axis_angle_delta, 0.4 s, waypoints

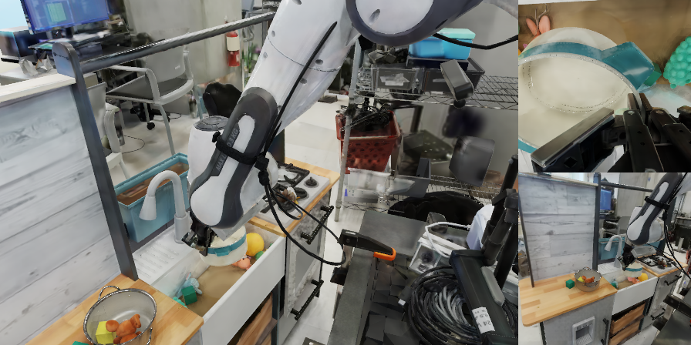R 669 -78 47, 16 -7 -98, 19 98 -3, 5. Camera 279 464 635, 36 -79 -50, -91 -42 0

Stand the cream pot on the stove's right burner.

position: 0.0 -13.6 9.8; rotation: -0.04 -0.73 -0.69 4.6; gripper: 0.0
